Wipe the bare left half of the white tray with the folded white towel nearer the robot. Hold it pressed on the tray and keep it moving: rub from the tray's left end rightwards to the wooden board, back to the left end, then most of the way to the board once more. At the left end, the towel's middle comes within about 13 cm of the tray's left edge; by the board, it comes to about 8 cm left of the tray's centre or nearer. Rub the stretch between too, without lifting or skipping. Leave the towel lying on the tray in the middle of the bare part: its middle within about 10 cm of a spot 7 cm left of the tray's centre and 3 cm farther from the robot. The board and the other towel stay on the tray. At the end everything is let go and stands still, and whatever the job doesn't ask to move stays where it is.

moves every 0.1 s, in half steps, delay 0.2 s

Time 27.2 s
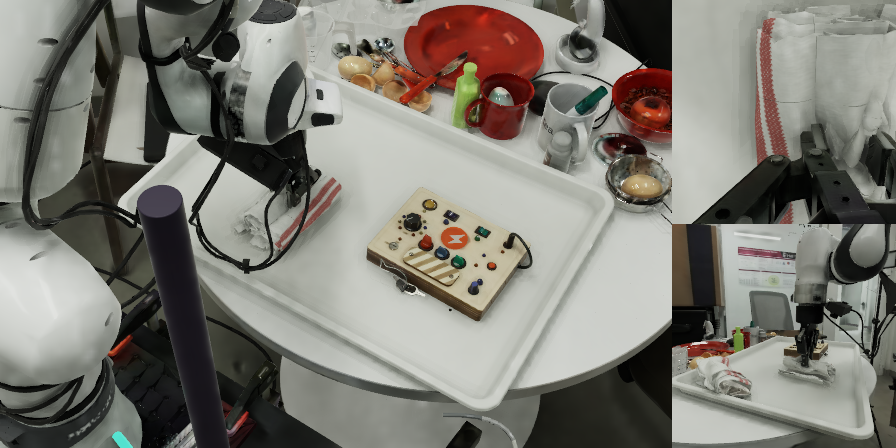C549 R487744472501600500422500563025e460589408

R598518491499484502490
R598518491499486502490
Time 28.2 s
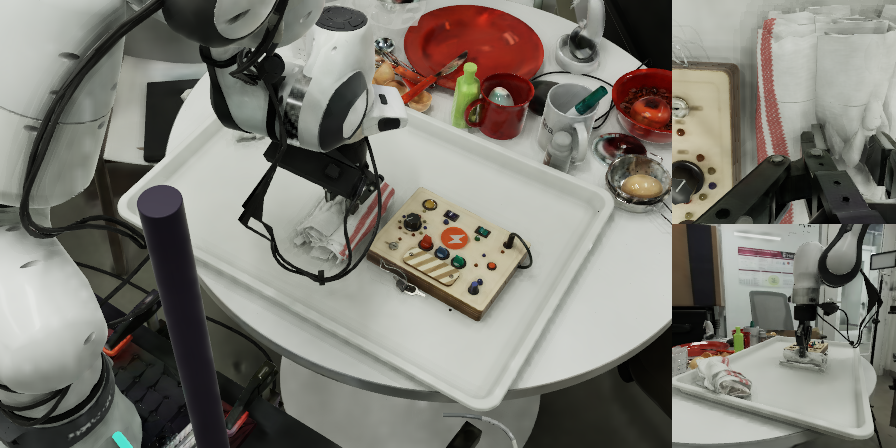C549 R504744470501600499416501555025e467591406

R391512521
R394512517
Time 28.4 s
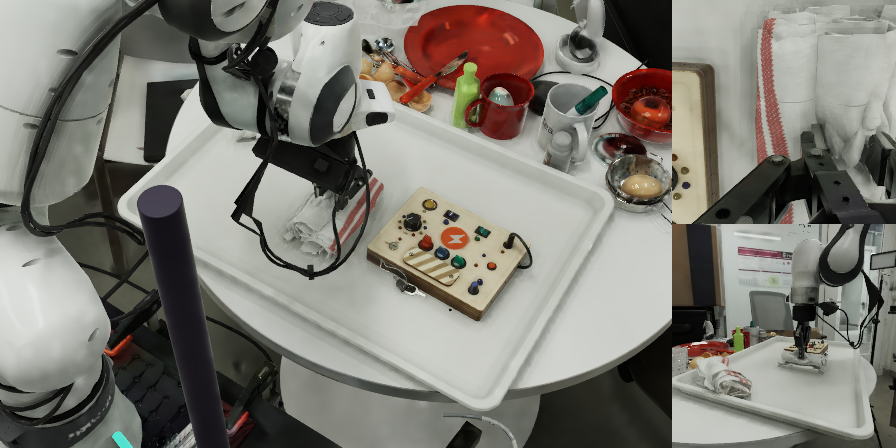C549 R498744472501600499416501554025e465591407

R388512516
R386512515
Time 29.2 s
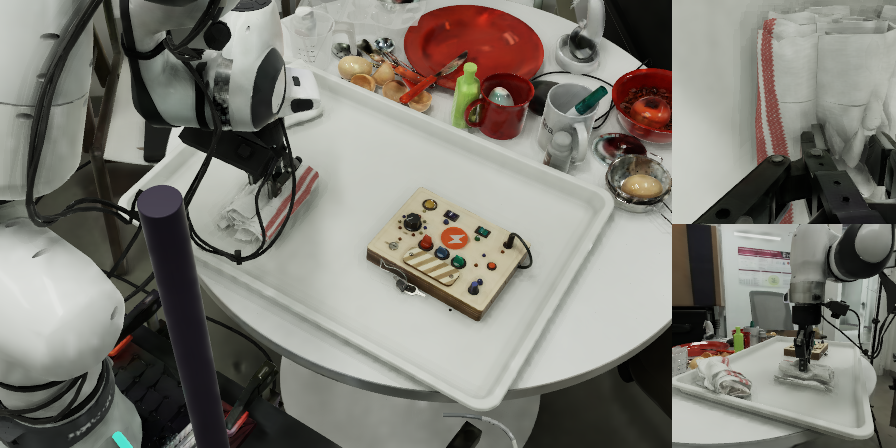C549 R473744478501600499416501554025e455589412

R395512513
R395514513
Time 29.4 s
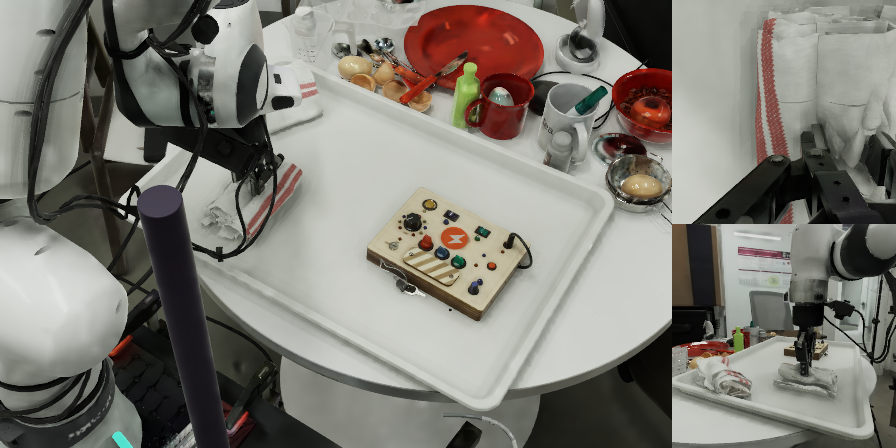C549 R465744479501600498416502554025e452588413

R397514512
R413514510
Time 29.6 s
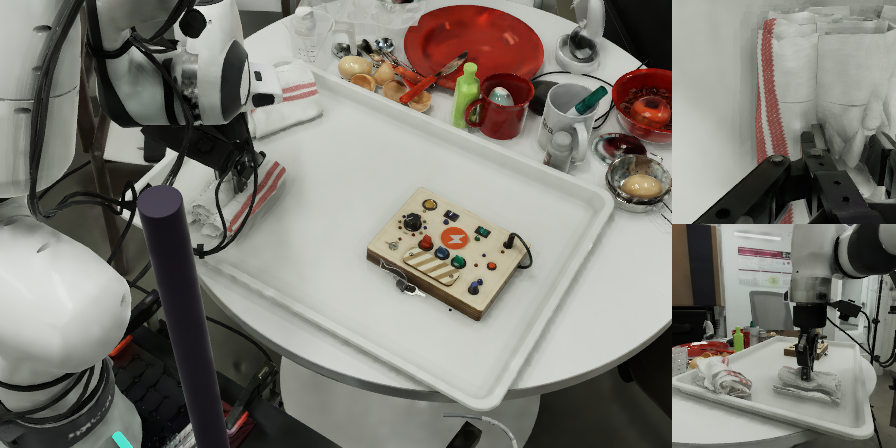C549 R459744481501600498416502554025e449588414

R426514507
R472516503
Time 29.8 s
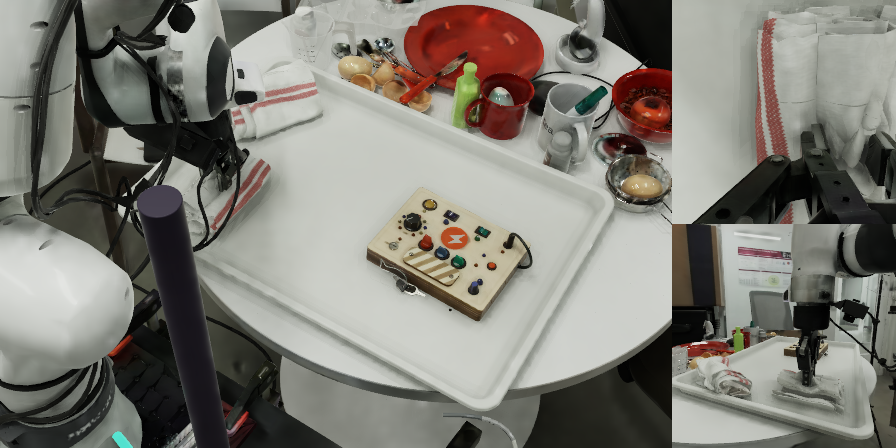C549 R453744482501600498416502554024e447588415

R514518502
R551520503
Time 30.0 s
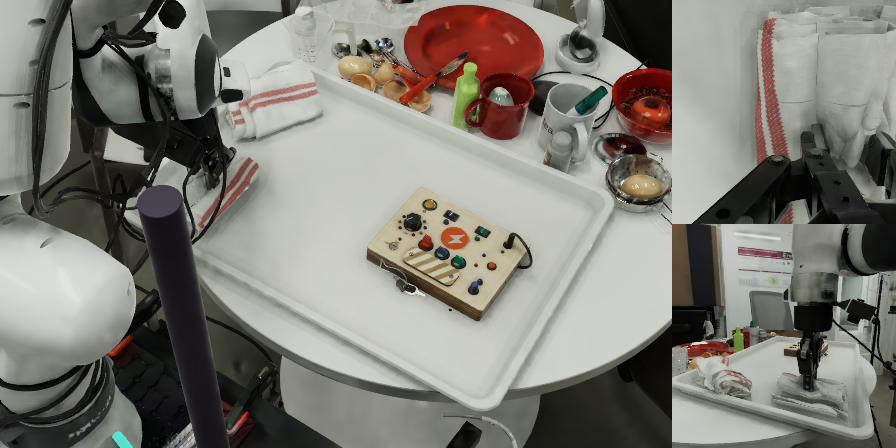C549 R451745482501600498416502554024e446588415

R579520505
R600520506
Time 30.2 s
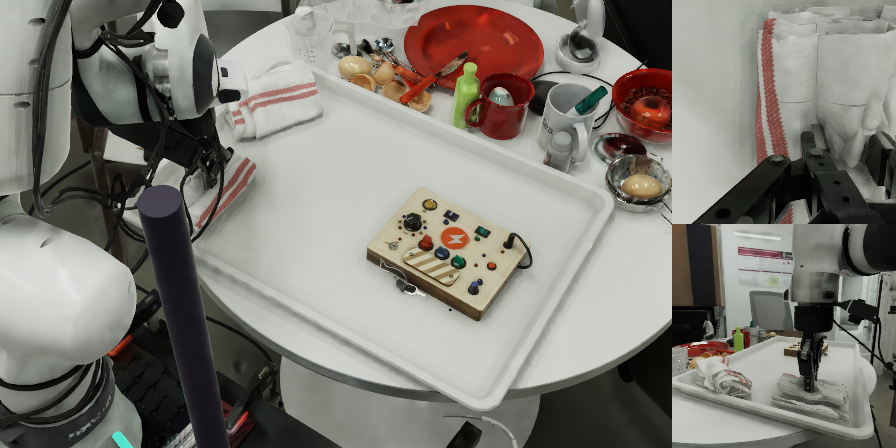C549 R453745482501600499416502554024e447588415

R614520508
R615522512
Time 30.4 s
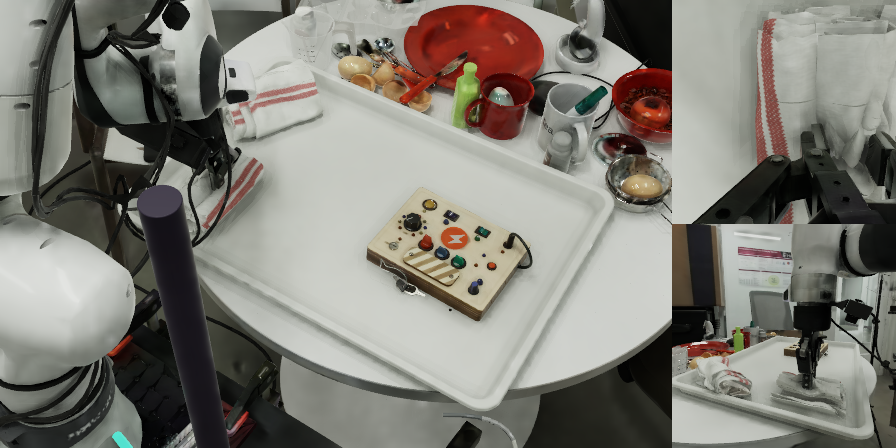C549 R460744482501600499416501555025e450588414

R610522513
R608520514
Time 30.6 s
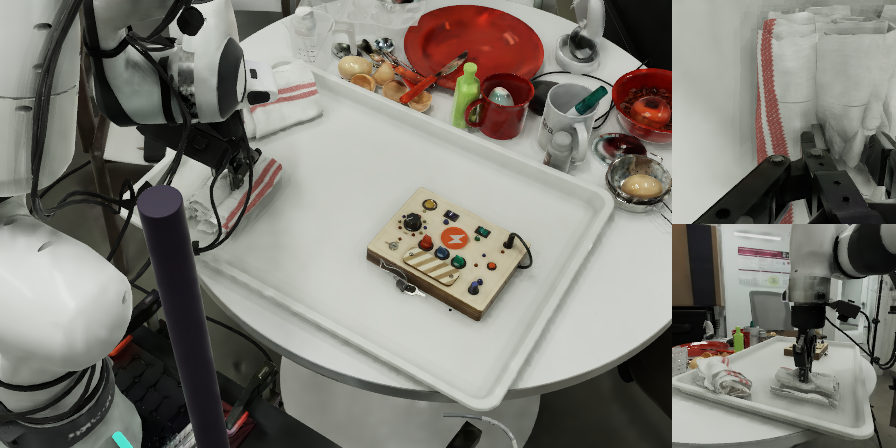C549 R468744482501600500416501555024e453589414

R608520514
R604522515
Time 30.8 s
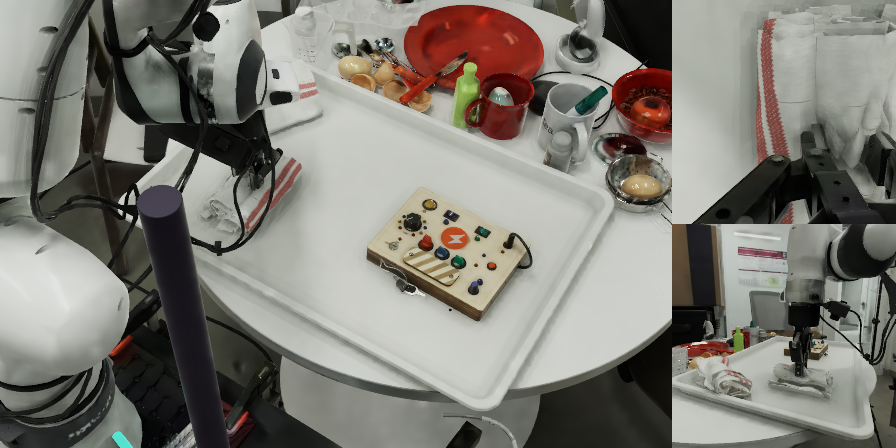C549 R475744482502600500416501555024e456590413

R604520515
R597520516
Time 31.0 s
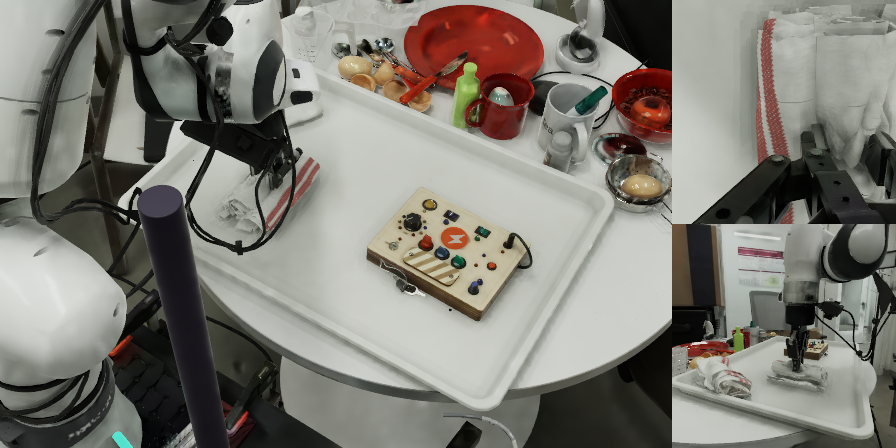C549 R480744482502600500416502555024e458591413

R587520515
R573520515
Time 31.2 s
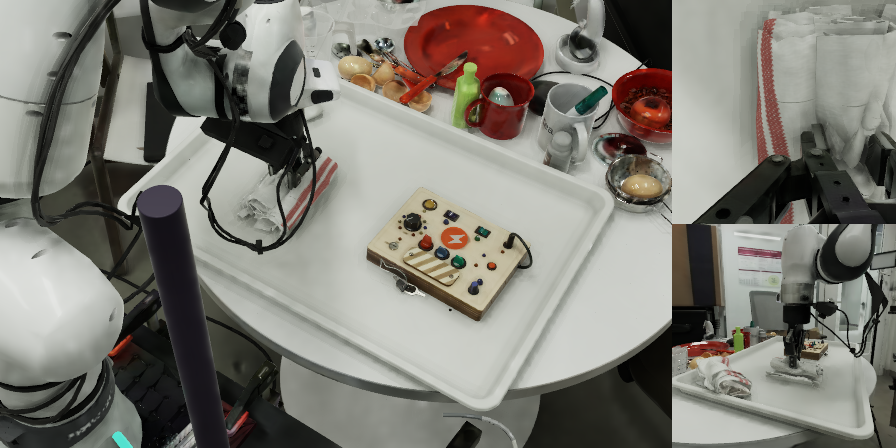C549 R489744482502600500416502555024e461592413

R560520514
R550518515
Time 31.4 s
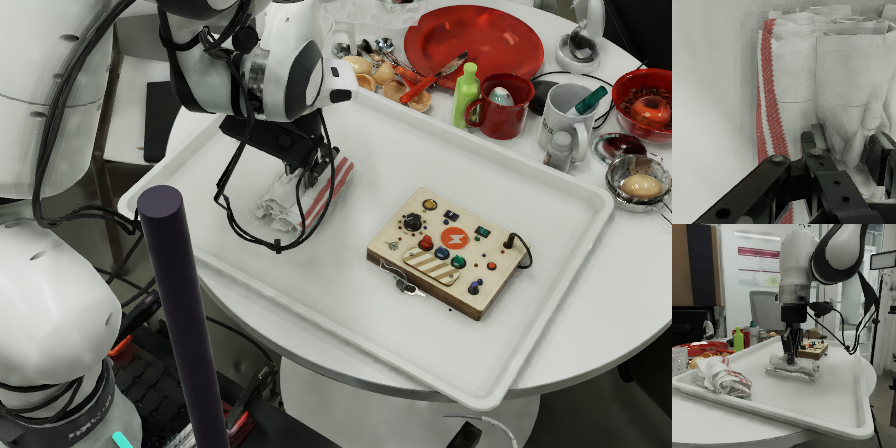C549 R494744483502600499416502555024e463593413

R542518513
R538518514
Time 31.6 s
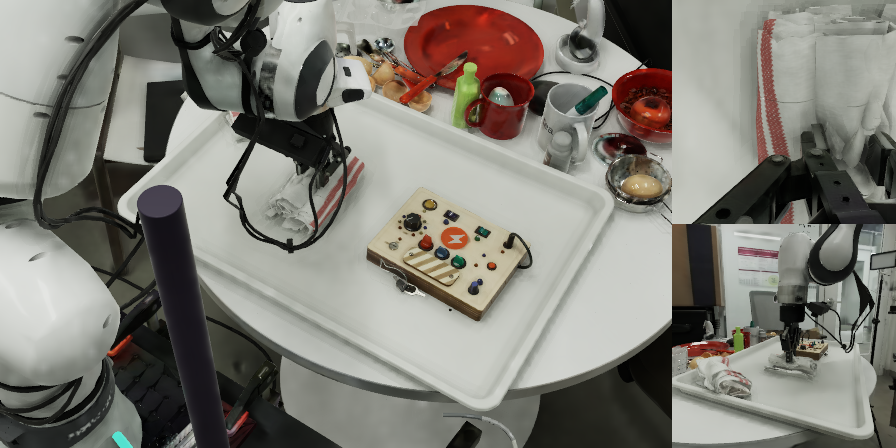C549 R496744483502600499416502555024e464594413

R536516514
R534516513
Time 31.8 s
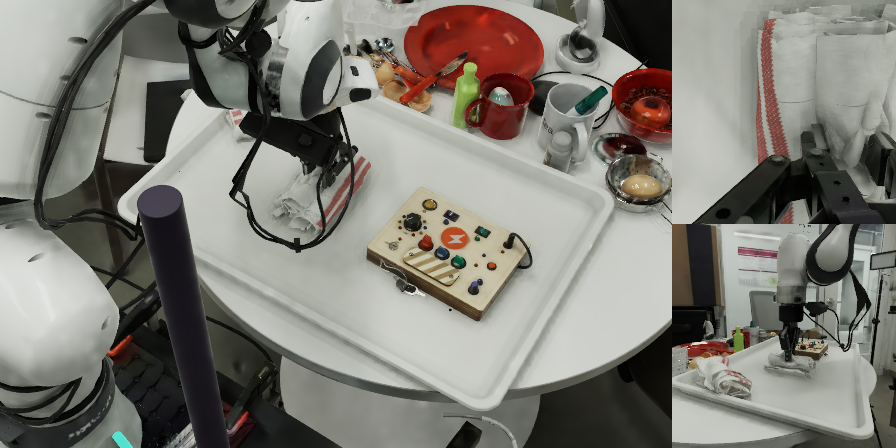C549 R498744483502600499416502555024e465594413

R534516513
R532516513
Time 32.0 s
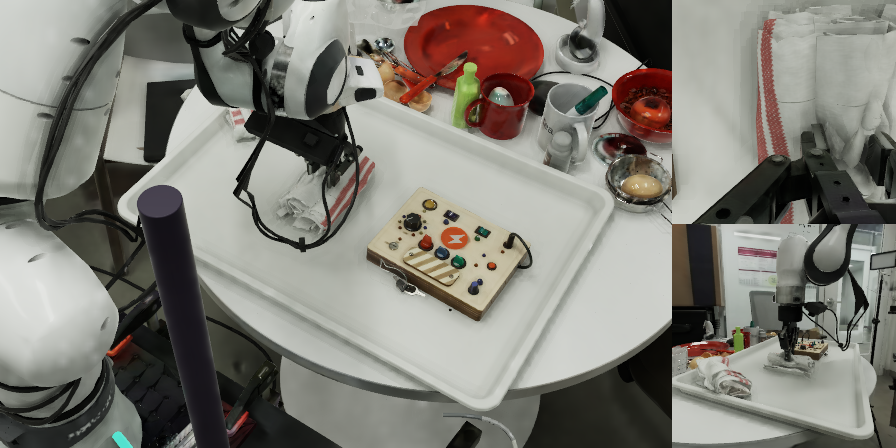C549 R500744483502600499416502555024e465594413

R528516512
R522516512
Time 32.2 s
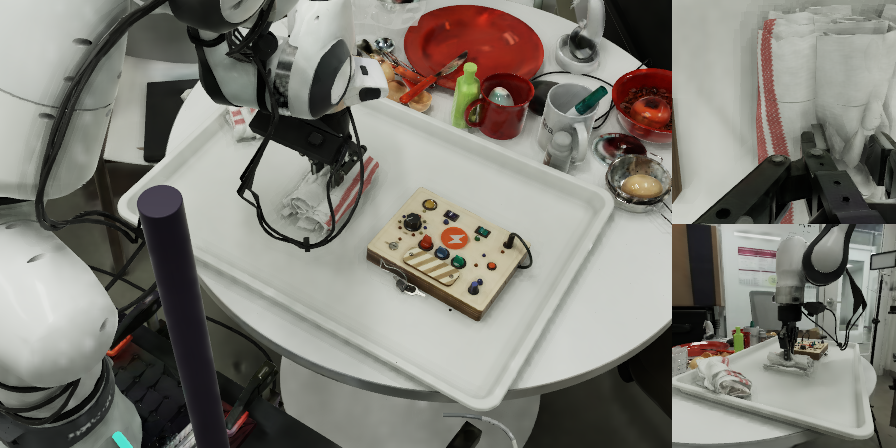C549 R501744483502600499416502555024e466595412

R518516511
R513516512
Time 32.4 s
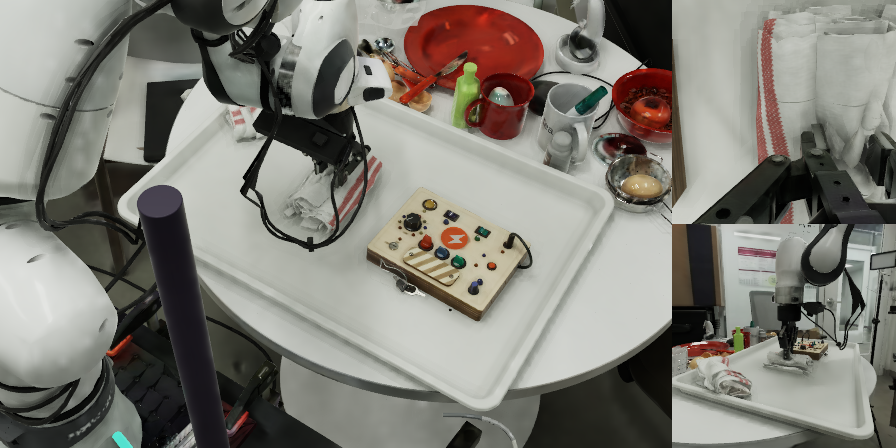C549 R502745483502600499416502555024e466595412

R513514512
R513514512
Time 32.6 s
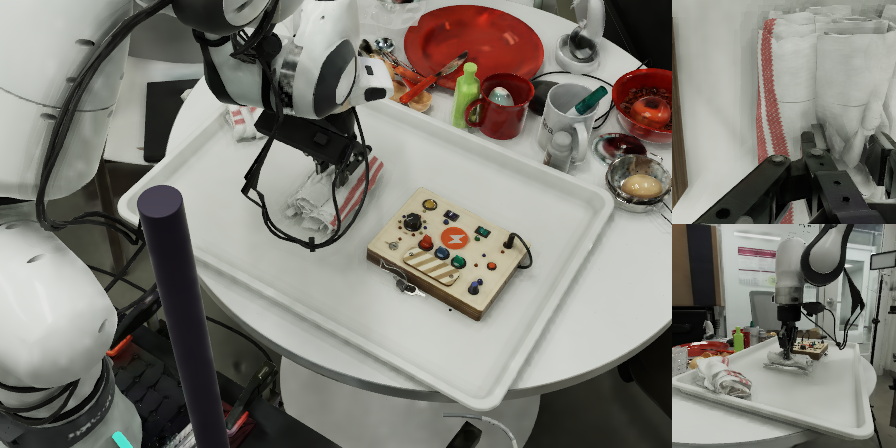C549 R502745483502600499416502555024e466595412

R513514512
R513514512
R511514511
R511514511
R511514511
R511514511
R511514511
R511514511
R508508508503498505540
R506500508503498505540
R506494508501498504540
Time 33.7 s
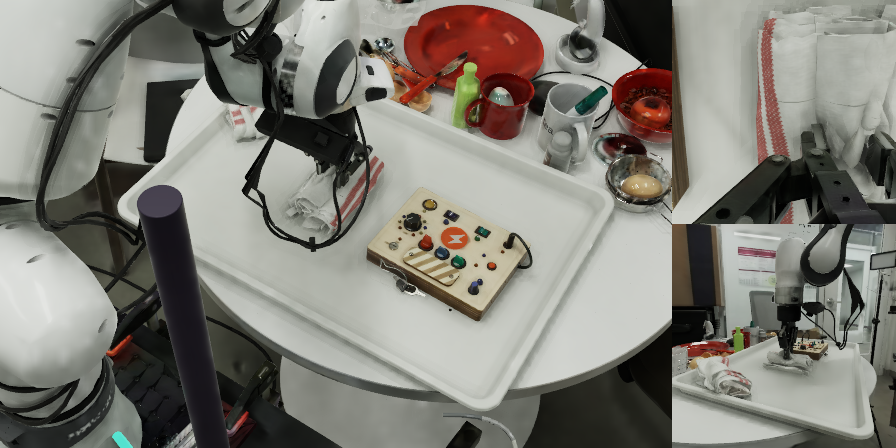C549 R502745483502600499416502555028e466595412

R504488509501498504540
R499464512501498504540
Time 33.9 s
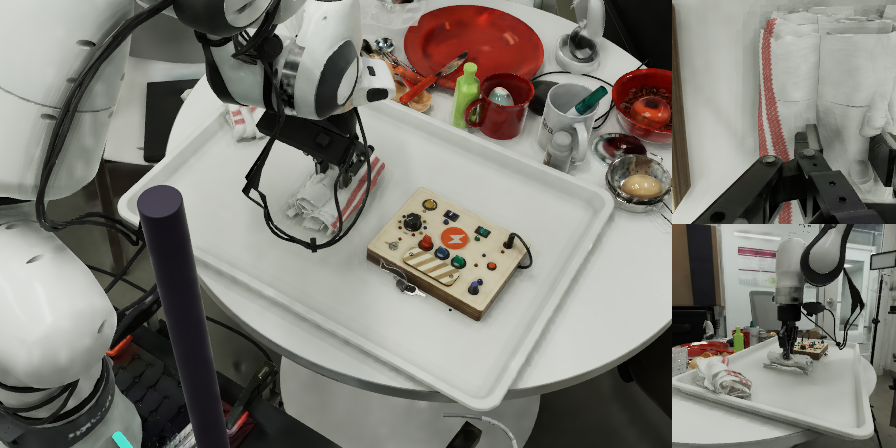C549 R503745482501600499416502555044e467595412

R498438516503498503536
R500394516503498503528
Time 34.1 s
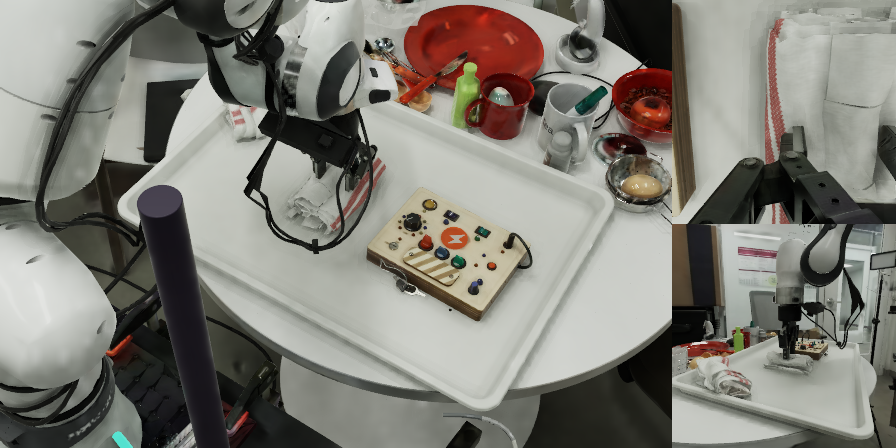C549 R503745482500600498416502555060e467595412

R502350517504496501519
R504326516504496499511
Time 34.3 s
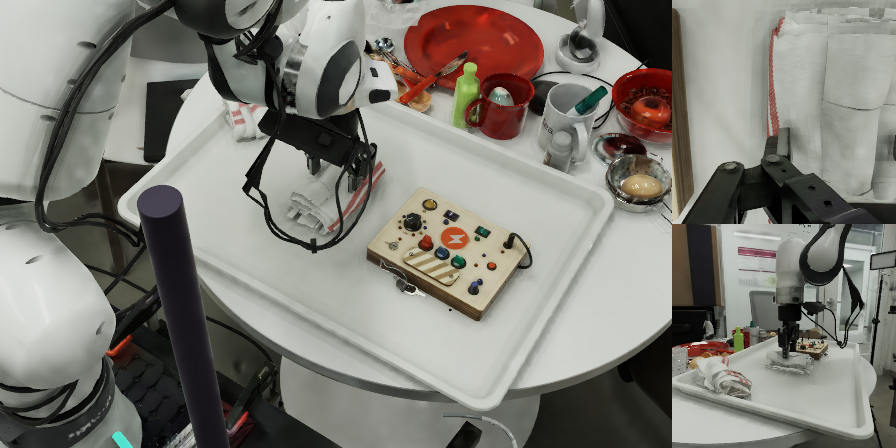C549 R502741482499600497417501555076e466593410

R503356513505496497500
R500362508505496497500
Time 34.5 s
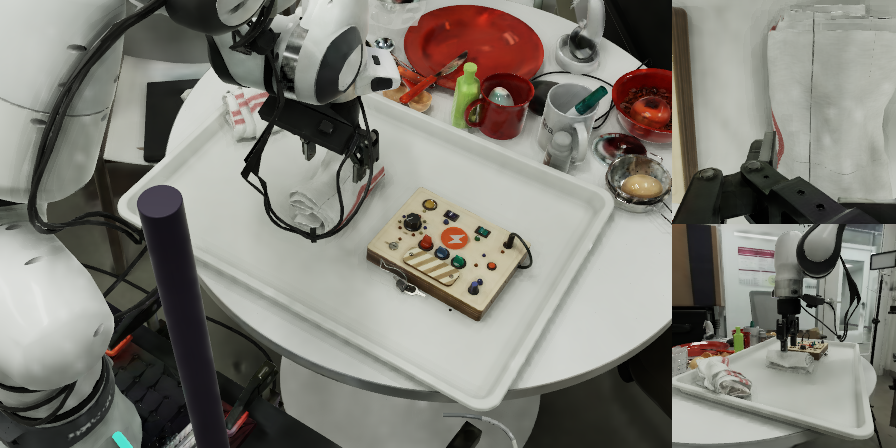C549 R503732483499600497416501555083e463589406

R495406505504498499500
R493434502
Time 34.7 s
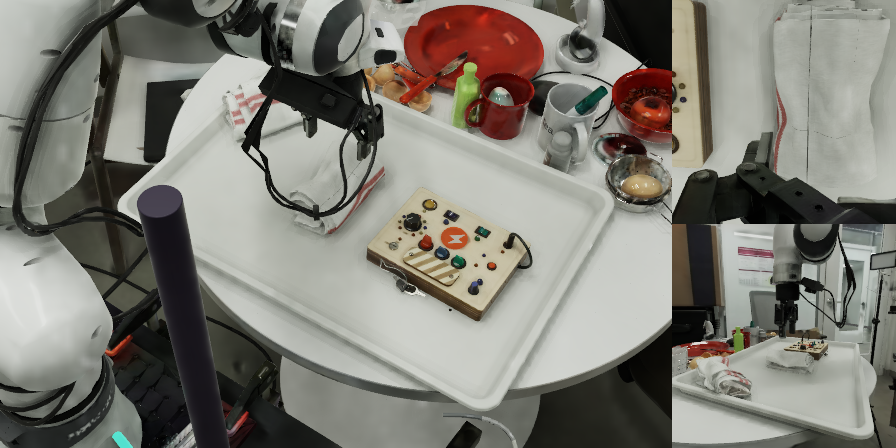C549 R504724484500600497416502555083e460586404

R493456502506496502500
R493466502506496502500
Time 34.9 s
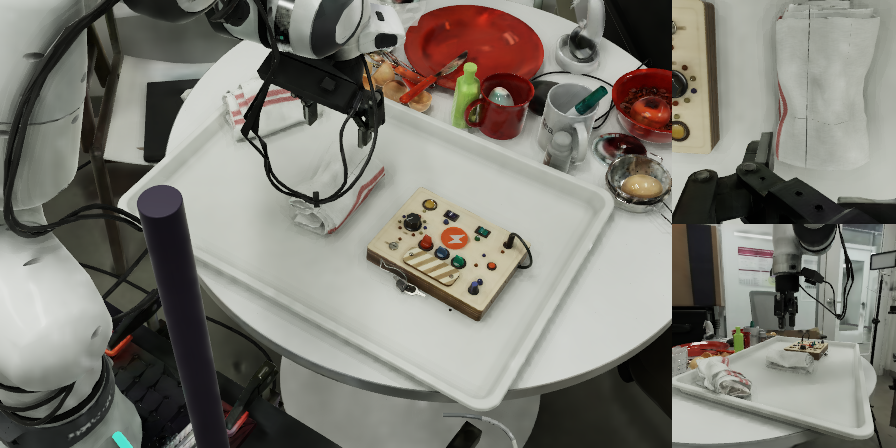C549 R504721483500600497417502555083e458585403

R495468505506496500500
R496466507506498500500
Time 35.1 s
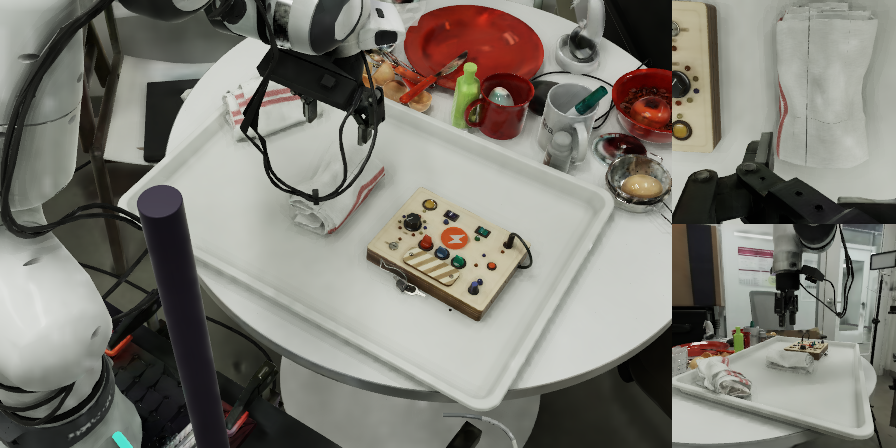C549 R504721483499600497416501555083e458585402

R496466507506498500500
R497474503
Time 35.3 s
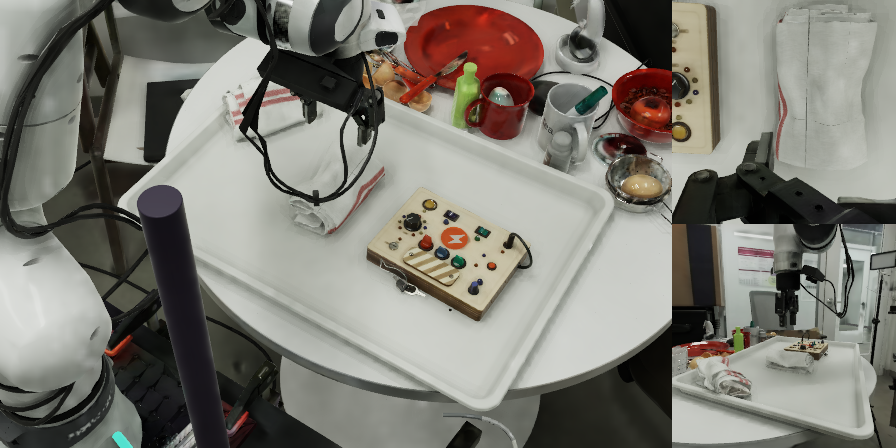C549 R503720484499600498416500554083e458584401

R498484499
R499496498
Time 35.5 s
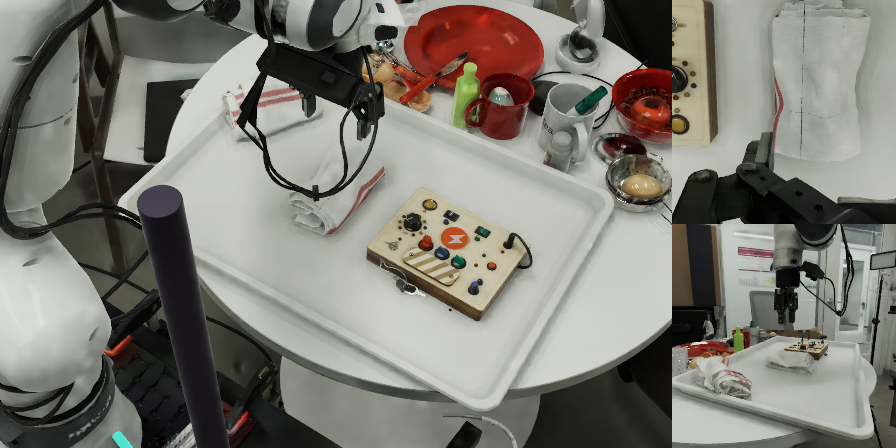C549 R503717484499600500416500554083e456583400

hold
R500506500
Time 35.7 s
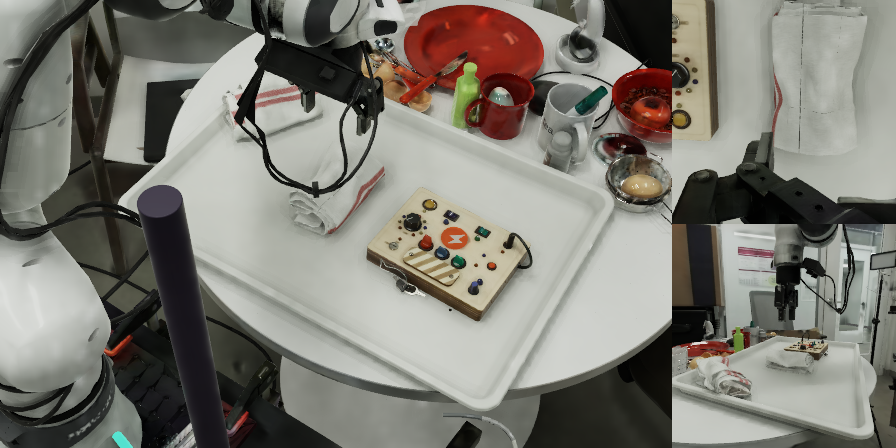C549 R503716484500600500416500554083e456582400

R501506502
R503504505
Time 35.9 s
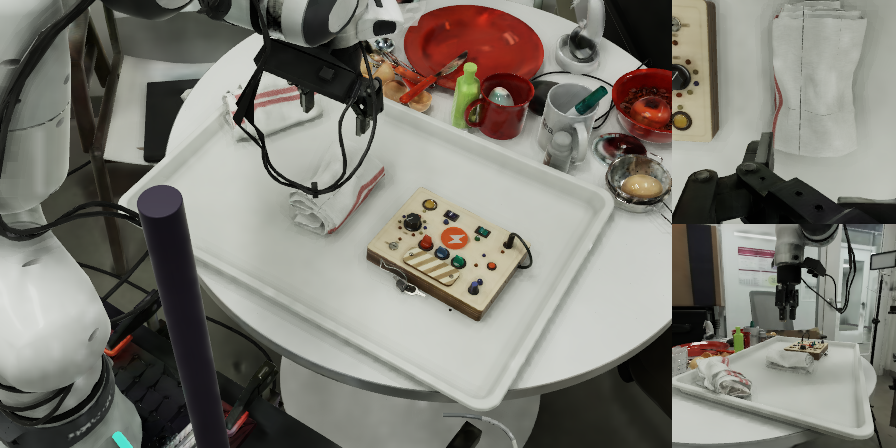C549 R503717483500600500416500554083e456582399

R503504505
R503504505
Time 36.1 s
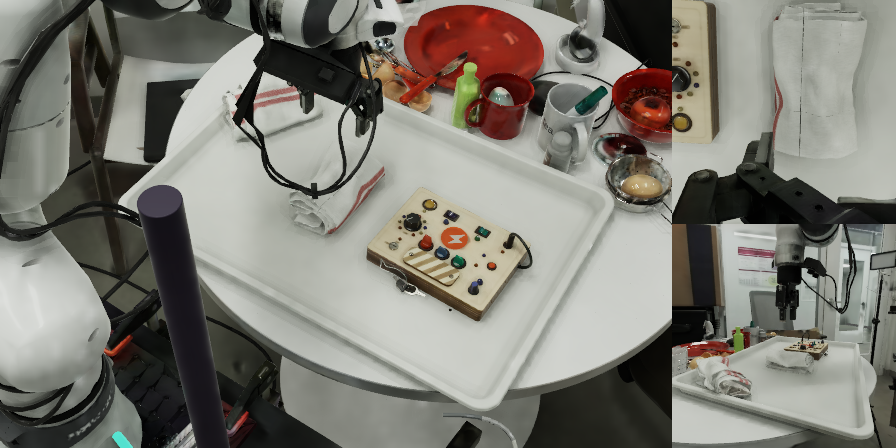C549 R503717483499600500416500554083e456582400

R503504505
R503504505
R503504505
R503504505
R503502505
R503502505
R503500505
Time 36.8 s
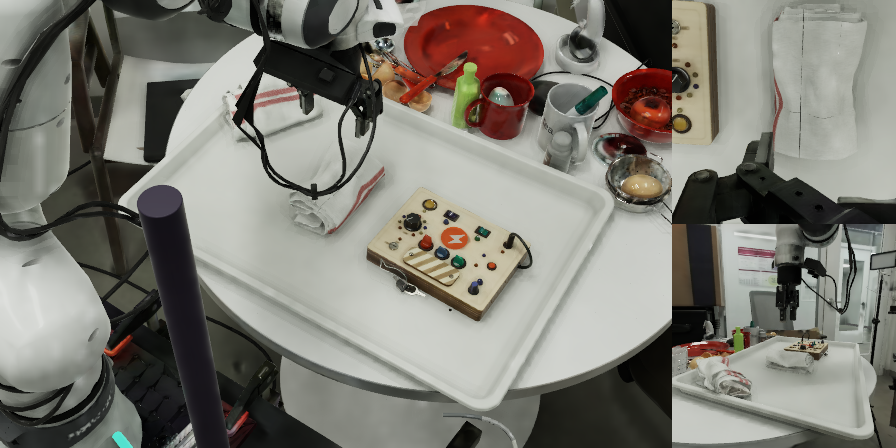C549 R503717483499600500416500554083e456582400

R503500505
R501500504
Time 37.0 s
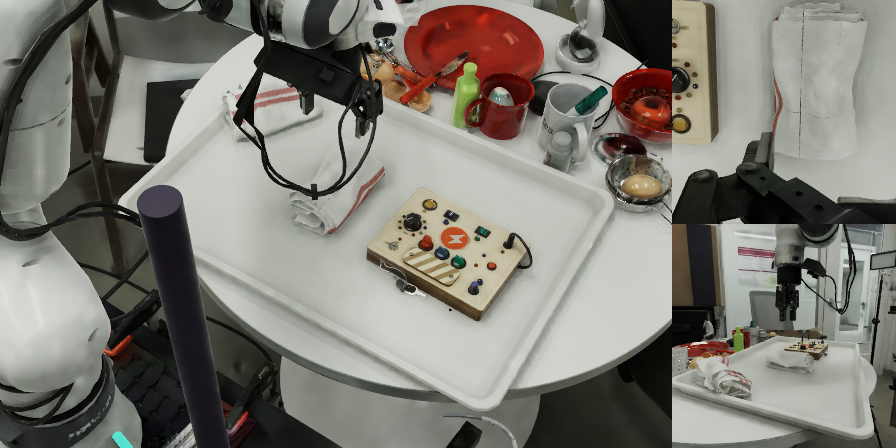C549 R503717484499600500416500554083e456583400

hold
hold
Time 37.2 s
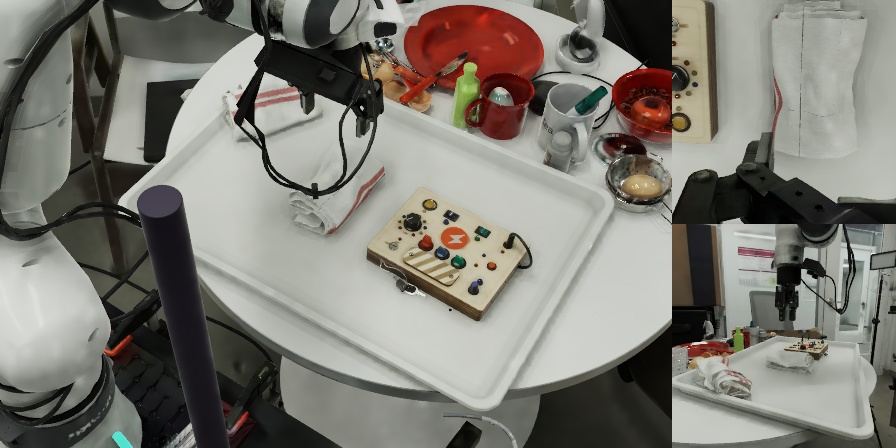C549 R503717484499600500416499554083e456583400

hold
hold
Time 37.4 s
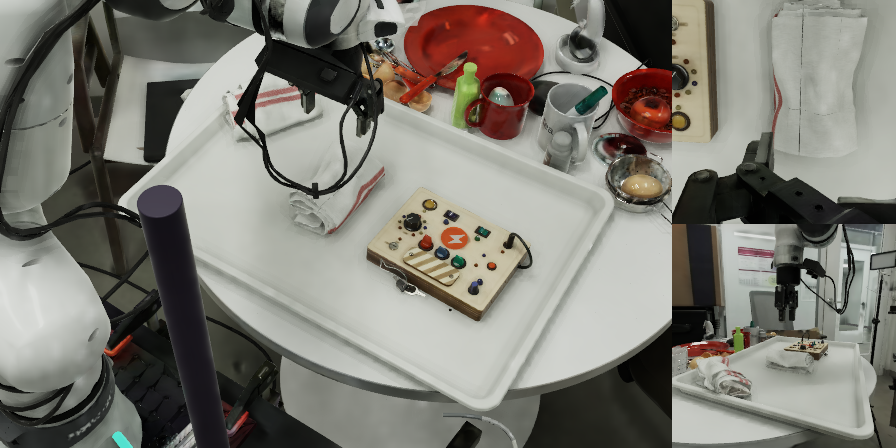C549 R503717484499600500416499554083e456583400

done
